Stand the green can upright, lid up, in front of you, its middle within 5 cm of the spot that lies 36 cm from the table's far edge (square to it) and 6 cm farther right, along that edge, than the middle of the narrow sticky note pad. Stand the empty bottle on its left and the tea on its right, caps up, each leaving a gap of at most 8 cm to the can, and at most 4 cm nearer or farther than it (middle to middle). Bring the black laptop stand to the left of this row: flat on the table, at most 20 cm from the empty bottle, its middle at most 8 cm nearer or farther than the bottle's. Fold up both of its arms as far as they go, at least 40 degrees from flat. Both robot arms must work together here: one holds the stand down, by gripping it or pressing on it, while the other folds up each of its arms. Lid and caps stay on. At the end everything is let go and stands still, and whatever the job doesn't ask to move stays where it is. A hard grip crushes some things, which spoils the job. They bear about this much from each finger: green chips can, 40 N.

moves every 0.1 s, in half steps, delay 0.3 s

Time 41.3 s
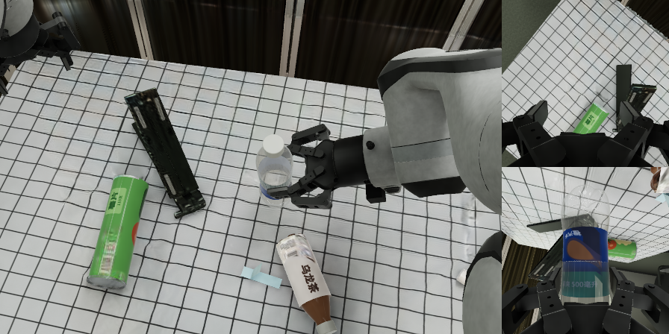C560 R507675349412545512493513401055e553559262 L423636368488597521588500548084e427547239

R465570536496508503490
R475564534500506500490
R483554535502506500490
R487548532504506499490
R489542532506506499490
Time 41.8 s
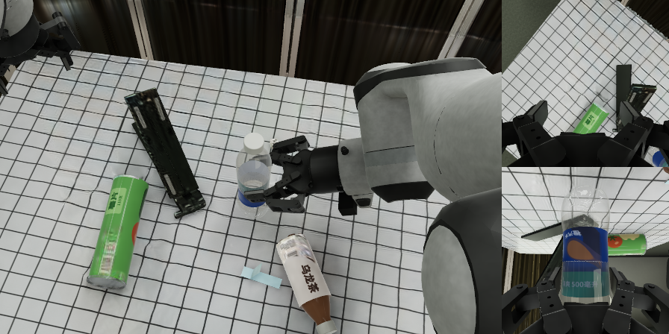C560 R499683351410541512487500401055e551564270 L423636368488597521588500548084e427547239

R488538528506506499490
R488534528506506499490
R488532526506506497490
R488532526506504497490
R488532526506504497490e500522524
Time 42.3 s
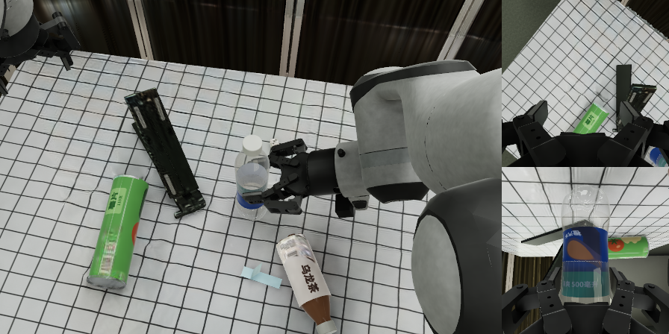C560 R499686352410541512486498401055e551566272 L423636368488597521588500548084e427547239

R490530524506504497490e499520522
R493524517
R500514510
R509508505
R510508500
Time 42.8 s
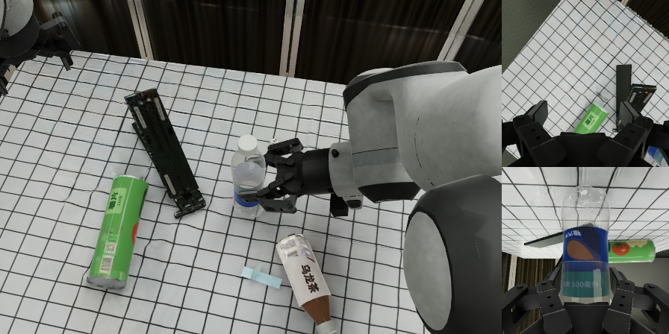C560 R497689354410542514484500401055e550567274 L423636368488597521588500548084e427547239

R512508500
R512508500
R510508500502500500530
R510508498502500500530
R510508496500500498530
R505504493500500500524
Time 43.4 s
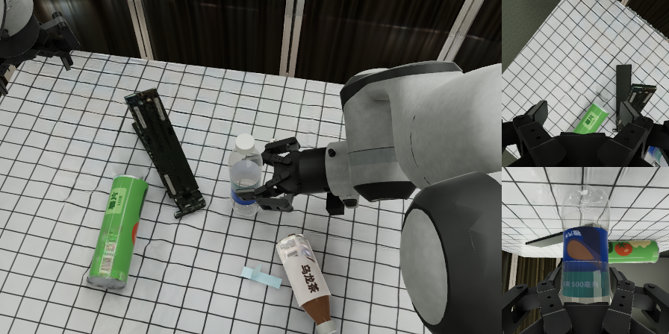C560 R496689355410541515484501401055e550569275 L423636368488597521588500548084e427547239

R503492491500500500511
R501484492
R513472490
R528464487
R554450481
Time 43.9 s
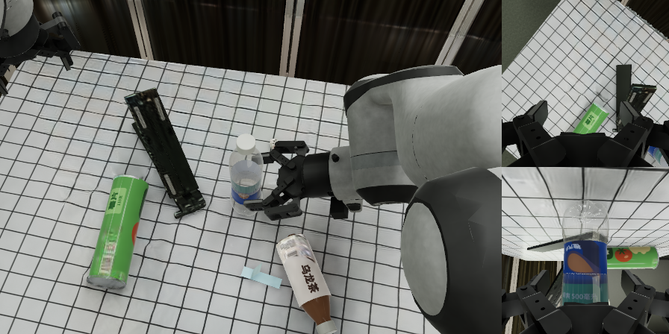C560 R498693355411542515483501401085e551570276 L423636368488597521588500548084e427547239

R575438474
R588420466
R592406457497494505500
R572386454488494504500
R549374454478494503500
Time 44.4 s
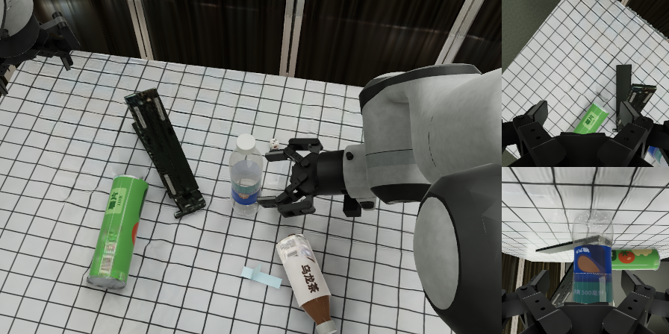C560 R506692356412543518481502402085e553569275 L423636368488597521588500548084e427547239

R508348458465494499500
R473328460455494497500
R439312459442494493500
R417304460433494488500
R396314460424496480500
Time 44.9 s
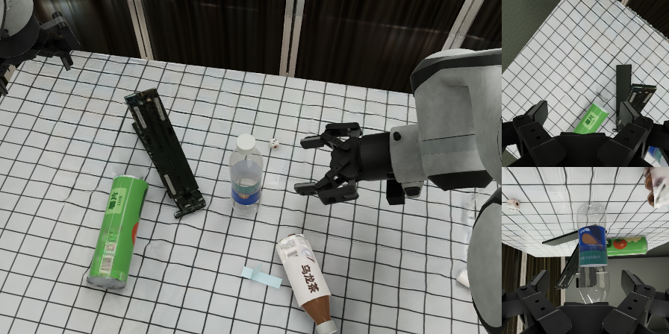C560 R519677355411544514482495402085e557562267 L423636368488597521588500548084e427547239

R384328459416498471500
R374360461409506460500
R373390463407510452500
R410432468431508460500
R408466470431514450500
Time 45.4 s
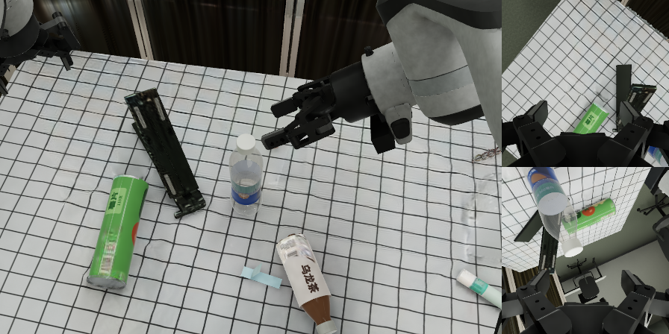C560 R503645353415553493480456412085e553554254 L423636368488597521588500548084e427547239

R405496473428522440500
R389536475424532427500
R371562480427536420500
R372596484439540421500
R383620490451544423500
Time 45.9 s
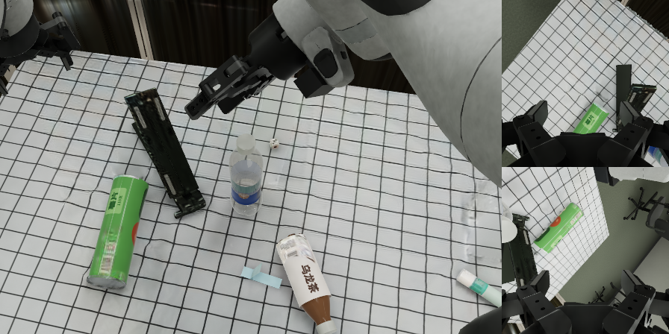C560 R481635350430567475455431443085e547556255 L423636368488597521588500548084e427547239

R404642497464544429500
R421650500474544435500
R438652504483540442500
R448650506490538447500
R460636506495532454500
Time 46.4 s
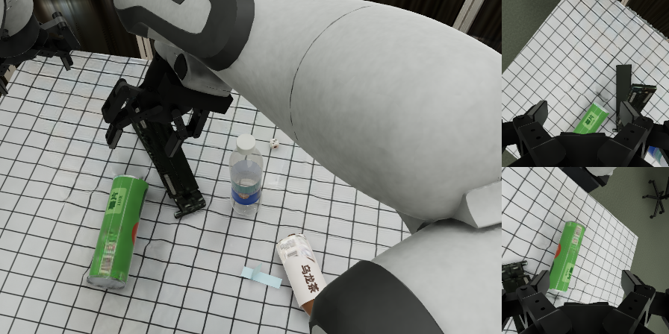C560 R456657347454581463418445482085e532566267 L423636368488597521588500548084e427547239

R469622507496528462500
R483588507499520470500
R493562509500514476500
R504526512501508482500
R508502511502506486500
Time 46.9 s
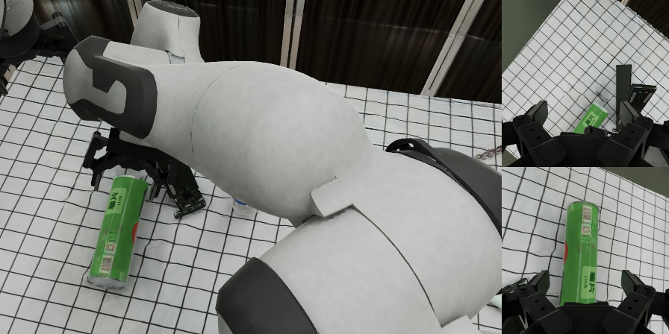C560 R444688346467587464406466503085e520579275 L423636368488597521588500548084e427547239

R510486511504504487500
R509478509504504487500
R507478505504504487500
R509478503502504488500
R508480501502504488500
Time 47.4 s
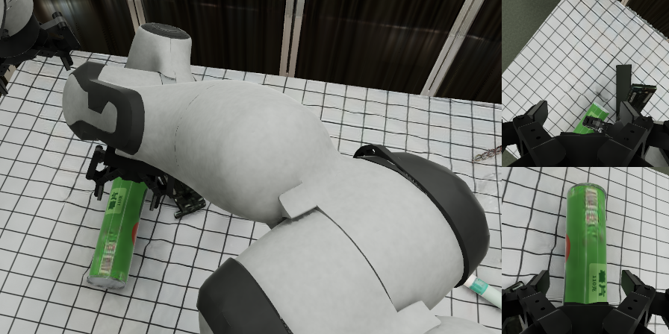C560 R443697347469588464405470507085e516585277 L423636368488597521588500548084e427547239

R506480499502504489500
R505482495501502492500
R507486493
R509488493
R509494493
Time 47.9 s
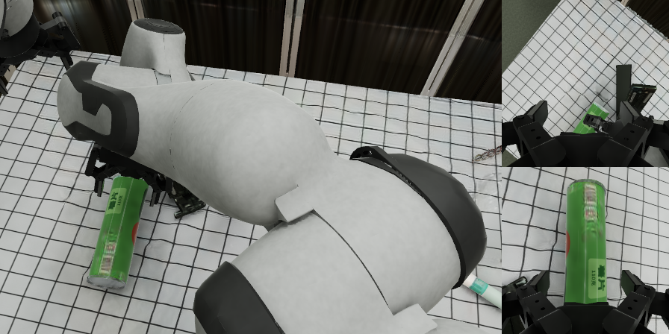C560 R443695348472590466404473507085e516585277 L423636368488597521588500548084e427547239

R509498493
R505500493
R503502493
R501502494
R501500496
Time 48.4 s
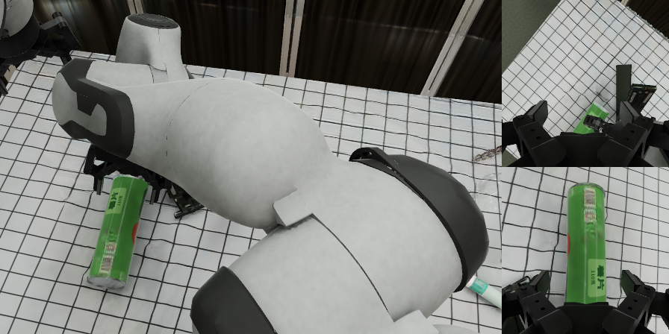C560 R444694348474590466403475508085e515584276 L423636368488597521588500548084e427547239

hold
hold
hold
hold
hold
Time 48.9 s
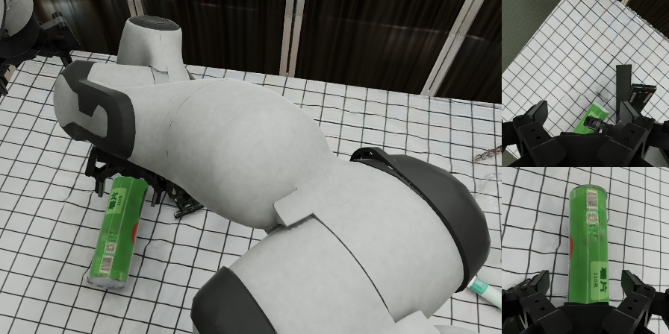C560 R445694347474590465403476508085e515584276 L423636368488597521588500548084e427547239

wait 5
R498504502
R496504501
R493512497
R489520494
R484534488
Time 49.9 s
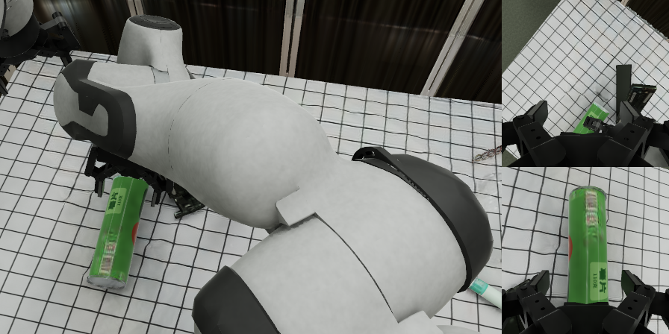C560 R444694347474590465403475508085e516583276 L423636368488597521588500548084e427547239

R479544485e471518494
R477554483e465524493
R473562484
R472564488
R472564490
